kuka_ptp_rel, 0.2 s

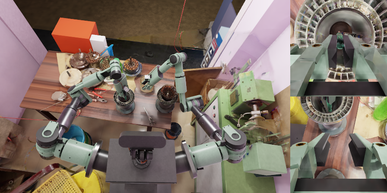R joints 158 -100 -78 -67 29 120 -59, 496 -6 257, -3 50 -86, 100 7 1, 30. L joints 20 84 -43 -83 -69 110 49, 456 135 187, -8 -10 -99, -80 60 0, 8. Camera -153 3 1345, 46 -1 -89, 1 -100 2

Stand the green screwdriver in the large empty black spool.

R: GRIP(30.8)
L: PTP_REL {A1 1.47, A2 0.61, A3 0.78, A4 0.24, A5 1.78, A6 -0.73, A7 0.37}
L: GRIP(0.0)
